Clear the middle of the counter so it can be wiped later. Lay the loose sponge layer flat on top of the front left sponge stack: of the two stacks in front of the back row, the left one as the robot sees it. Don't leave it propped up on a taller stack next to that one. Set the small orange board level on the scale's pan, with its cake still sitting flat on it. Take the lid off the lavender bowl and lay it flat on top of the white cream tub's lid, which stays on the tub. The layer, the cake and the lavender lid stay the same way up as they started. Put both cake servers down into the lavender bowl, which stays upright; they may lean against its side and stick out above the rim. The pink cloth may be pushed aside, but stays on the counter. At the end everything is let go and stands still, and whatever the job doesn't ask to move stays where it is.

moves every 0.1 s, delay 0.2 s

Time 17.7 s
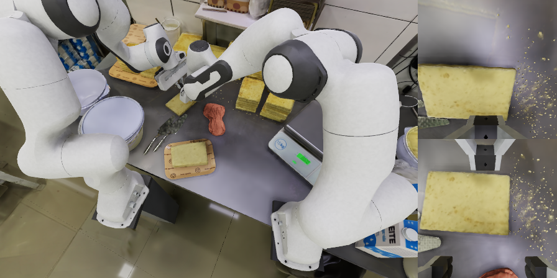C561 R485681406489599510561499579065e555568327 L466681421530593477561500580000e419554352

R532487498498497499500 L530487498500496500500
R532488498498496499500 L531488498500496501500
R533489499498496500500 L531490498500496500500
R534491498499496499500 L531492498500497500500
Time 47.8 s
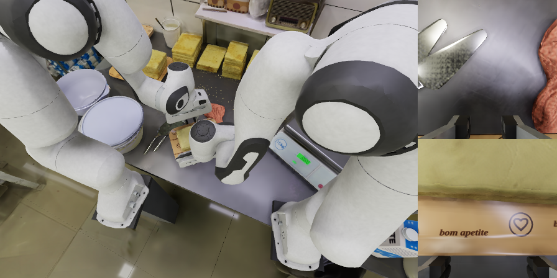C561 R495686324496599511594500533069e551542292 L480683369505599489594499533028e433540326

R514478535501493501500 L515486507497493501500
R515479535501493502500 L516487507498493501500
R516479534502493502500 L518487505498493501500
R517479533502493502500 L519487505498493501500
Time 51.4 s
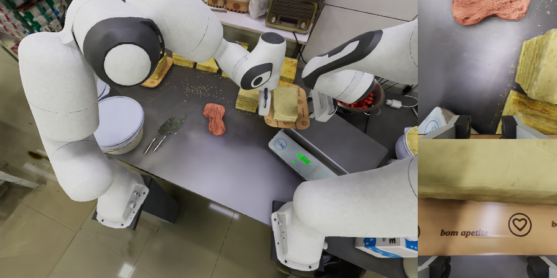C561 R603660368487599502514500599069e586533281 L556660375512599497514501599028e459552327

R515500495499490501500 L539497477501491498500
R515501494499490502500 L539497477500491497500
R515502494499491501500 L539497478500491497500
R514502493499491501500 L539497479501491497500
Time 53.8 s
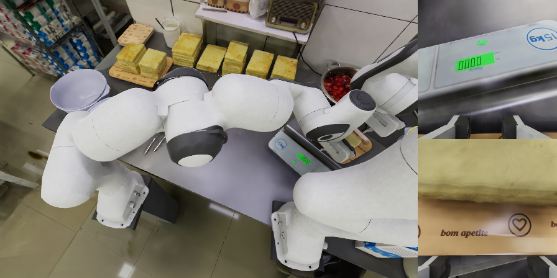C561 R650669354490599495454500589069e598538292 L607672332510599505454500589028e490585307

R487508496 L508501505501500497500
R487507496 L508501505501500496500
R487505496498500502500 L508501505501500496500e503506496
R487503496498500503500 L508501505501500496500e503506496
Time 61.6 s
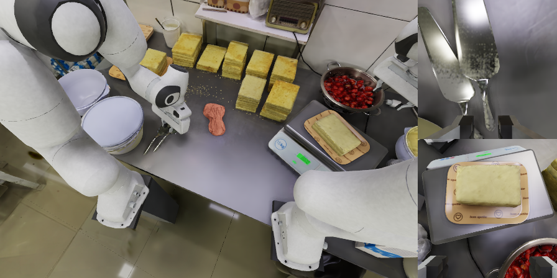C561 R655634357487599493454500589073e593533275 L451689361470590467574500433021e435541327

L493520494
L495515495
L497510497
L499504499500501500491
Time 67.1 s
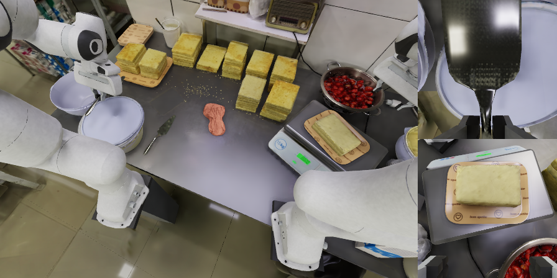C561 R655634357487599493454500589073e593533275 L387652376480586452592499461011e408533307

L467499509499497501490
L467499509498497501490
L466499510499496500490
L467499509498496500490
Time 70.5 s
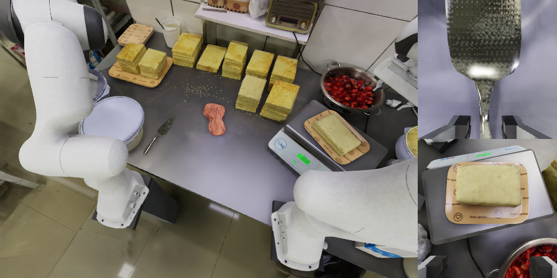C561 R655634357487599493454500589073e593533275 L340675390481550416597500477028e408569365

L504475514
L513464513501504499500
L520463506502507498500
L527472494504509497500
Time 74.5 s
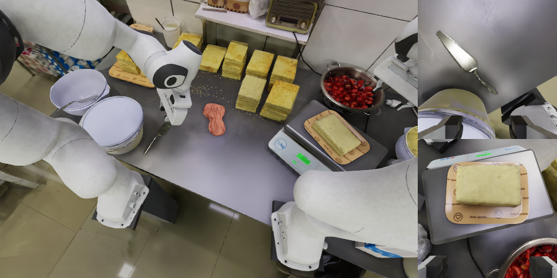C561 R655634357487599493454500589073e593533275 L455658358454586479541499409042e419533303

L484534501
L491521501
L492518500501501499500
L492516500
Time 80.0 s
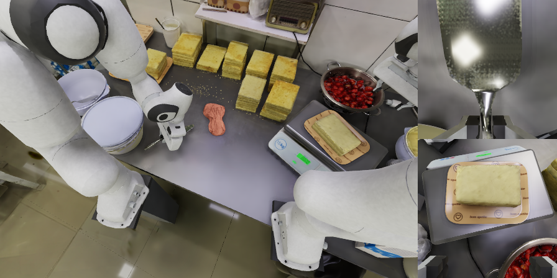C561 R655634357487599493454500589073e593533275 L446691350456587477546500411012e436540324

hold
L504485499
L507472498
L513454496
L515447495
L515443495
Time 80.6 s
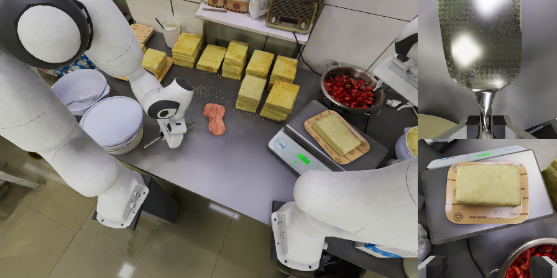C561 R655634357487599493454500589073e593533275 L448684350457587478546500411012e431537317

L513443497
L498453502
L485463506499499501490
L472481510499498501490
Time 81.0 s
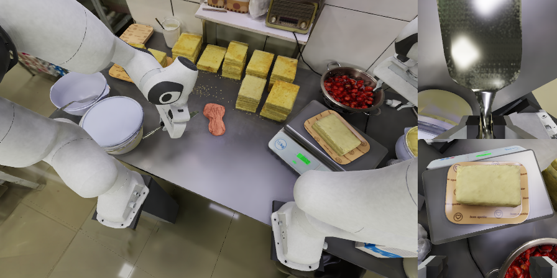C561 R655634357487599493454500589073e593533275 L453661349457587478545500411011e417532299

L469491512499498501490
L467499512500498501490
L467499512500499501490
L467498512500499501490
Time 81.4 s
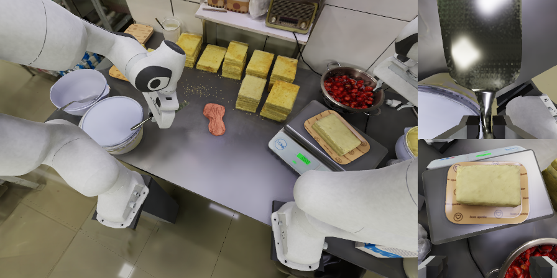C561 R655634357487599493454500589073e593533275 L443653353456587476548500412011e409533291

L467499511
L468499512499498501490
L468499512
L468499513500499501490
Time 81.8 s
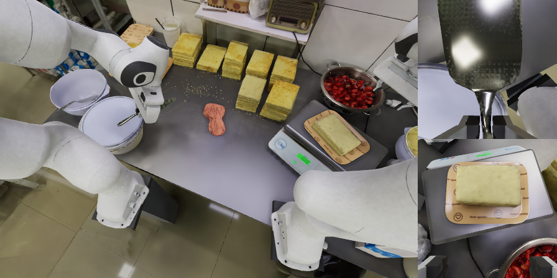C561 R655634357487599493454500589073e593533275 L429653358456586474550500413011e407533290

L468499513500499501490
L468499513500498501490
L467499513
L468500513499499501490
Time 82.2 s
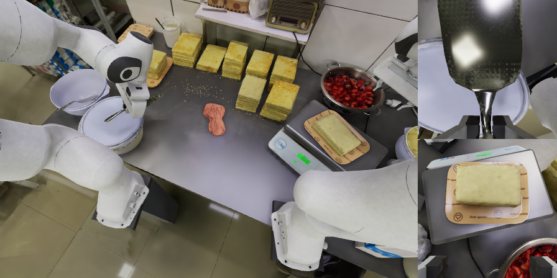C561 R655634357487599493454500589073e593533275 L416652363456585472552500415011e406533289

L468500513
L468500514499498501490
L467500514
L468500513500499501490
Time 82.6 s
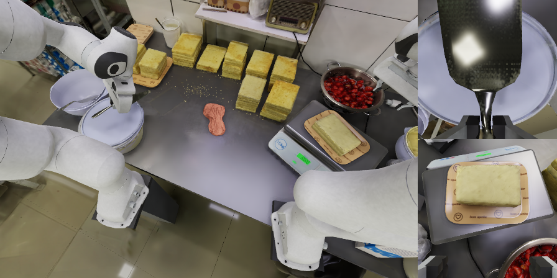C561 R655634357487599493454500589073e593533275 L402652368455585471554499416011e406533291

L468500514500499502490
L468500513499498502490
L467500514
L468500514500499501490
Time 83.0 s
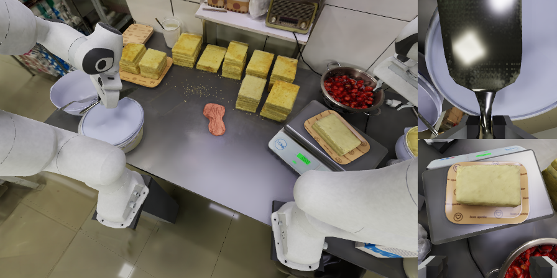C561 R655634357487599493454500589073e593533275 L391651372455584470556500417011e407533295

L468499514500499501490
L468500513499498501490
L467500514
L467500514499499501490
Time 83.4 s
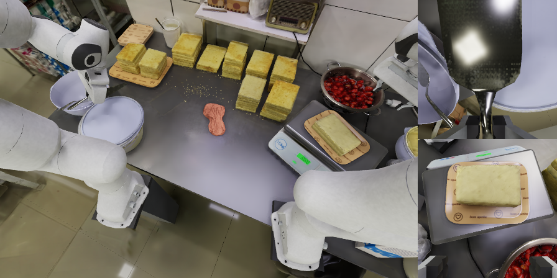C561 R655634357487599493454500589073e593533275 L376651378455583467558500419011e407533302

L468500514500499501490
L468500514500498501490
L468500514
L467499513499499501490
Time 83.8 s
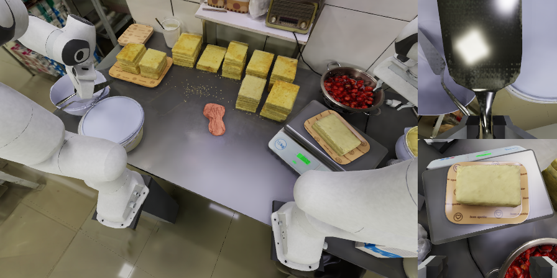C561 R655634357487599493454500589073e593533275 L362651383455582466560500420011e407534310

L468500514499498501490
L468502514498498502490
L468503515498499502490
L470508514496499505490
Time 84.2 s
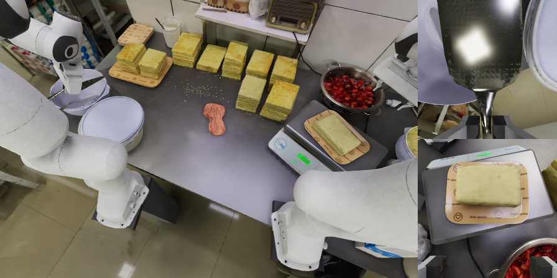C561 R655634357487599493454500589073e593533275 L348650387454581464562500422011e407536318

L471512514495499507490
L474520513491499510490
L477523513490499513490
L483526510489499514490
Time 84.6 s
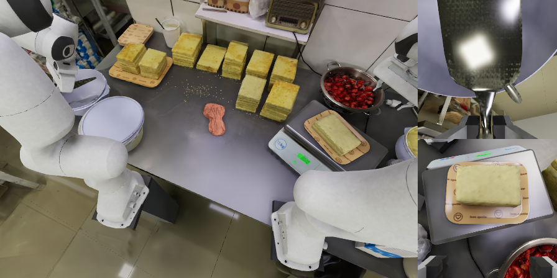C561 R655634357487599493454500589073e593533275 L336654392449575458563500423011e407541332

L490524509490500513490
L495518507493500509490
L497513506495500506490
L498511503496500505490
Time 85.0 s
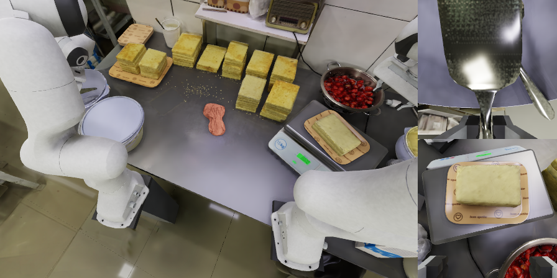C561 R655634357487599493454500589073e593533275 L330664395438558448564500423011e410552350

L500513503497500505490
L501512503498501504490e500511511
L500508503498500503490e499508508
L499505502498500503490
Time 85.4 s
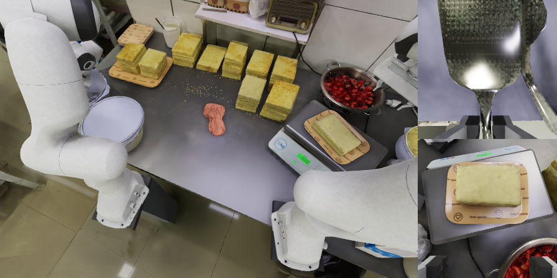C561 R655634357487599493454500589073e593533275 L329670396434551445564500423011e411558356

L499507502
L502508502
L501507501
L500505502
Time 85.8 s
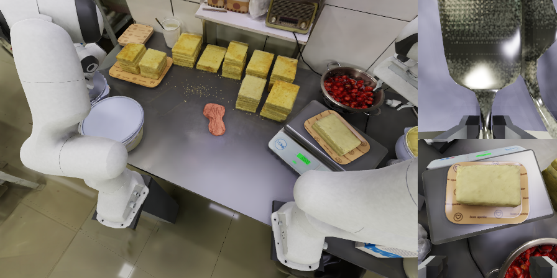C561 R655634357487599493454500589073e593533275 L329672397432548444564500423011e411560358

L500504501
L500502502
L501501501
L501501501
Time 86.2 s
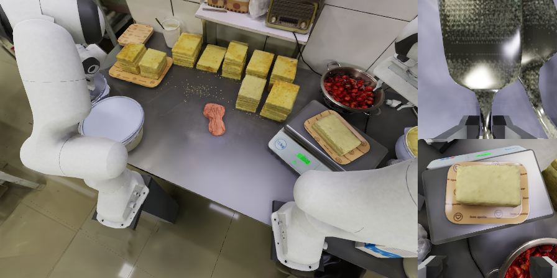C561 R655634357487599493454500589073e593533275 L329674397432548444564500423011e411561359

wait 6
L500500500500500500516
L500500500500500500516
L500499501500500500516
hold
L506488505
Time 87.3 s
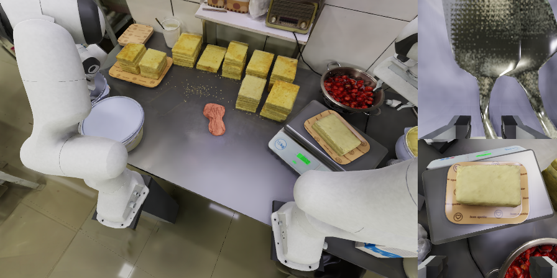C561 R655634357487599493454500589073e593533275 L329674397432548444564500423028e411561359

L511476508
L516462510504498496500
L517458507508497492500
L512463499512496489516
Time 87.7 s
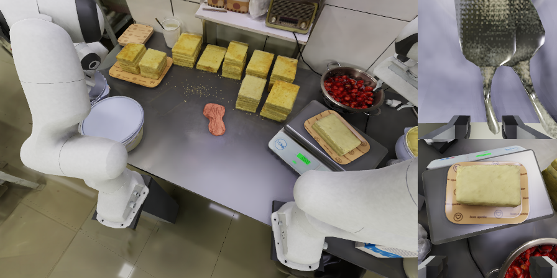C561 R655634357487599493454500589073e593533275 L331670399432548444564500423028e412560358

L509469495513496488516
L509474495514496487526
L509473497514496487515
L510472497514496487526
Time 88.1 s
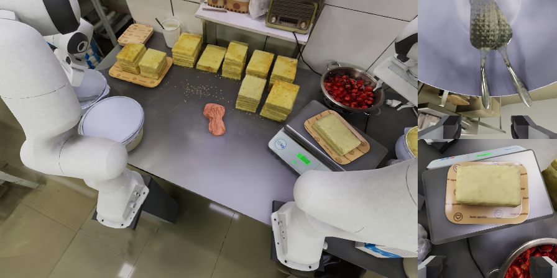C561 R655634357487599493454500589073e593533275 L337653401445567450569503428047e410546342

L509473496514496487515
L509474496514496487512
L510473497514496487500
L506485498508498493500
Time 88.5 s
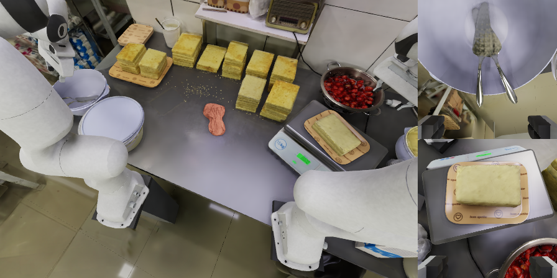C561 R655634357487599493454500589073e593533275 L341641400462585463575505434076e407538327

L502497498
L501506500
L501502502
hold
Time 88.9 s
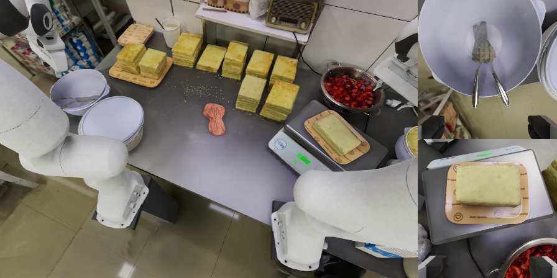C561 R655634357487599493454500589073e593533275 L342636399470591470577504436076e405536318

hold
hold
hold
hold
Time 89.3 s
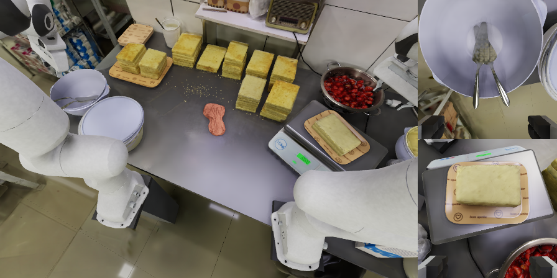C561 R655634357487599493454500589073e593533275 L342636399470591470577504436076e405536319

hold
hold
hold
hold
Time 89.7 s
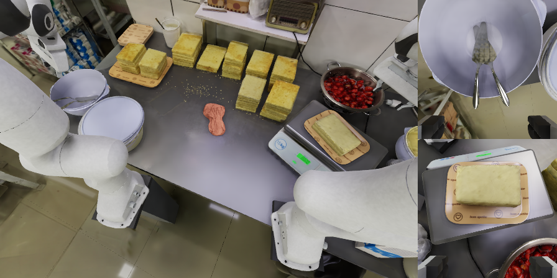C561 R655634357487599493454500589073e593533275 L342636399470591470577504436076e405536318

hold
hold
hold
hold
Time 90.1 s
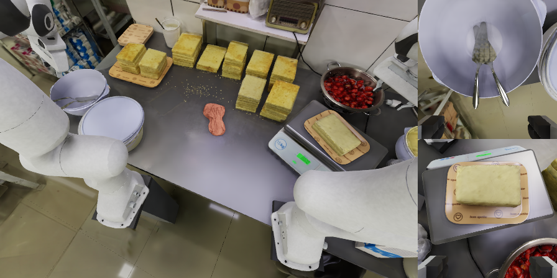C561 R655634357487599493454500589073e593533275 L342636399470591470577504436076e405536318

hold
hold
hold
hold
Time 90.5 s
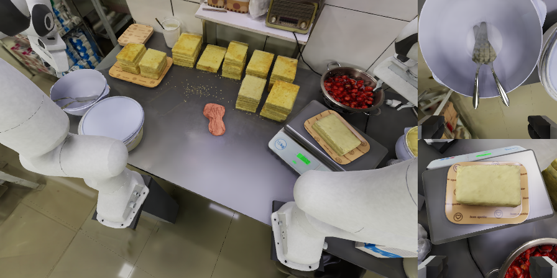C561 R655634357487599493454500589073e593533275 L342636399470591470577504436076e405536318

done
